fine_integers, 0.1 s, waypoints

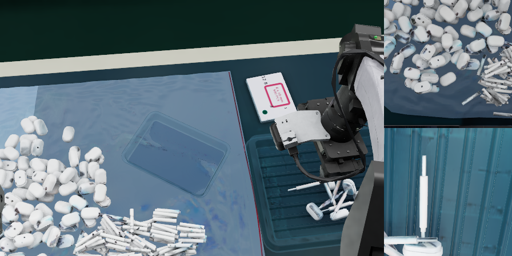R 403 -256 89, -3 15 -99, 99 11 -1, 88. L 274 229 312, 45 0 -90, 0 -100 0, 94. Camera 55 -13 805, 51 -5 -86, -9 -100 0
40339,-25562,8906,-20099,-22515,-1371,8798,27412,22858,31190,30538,35,7185,9400

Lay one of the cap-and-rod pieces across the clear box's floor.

39103,-26286,10233,-20195,-22670,-1293,8768,27408,22856,31196,30538,32,7187,9400
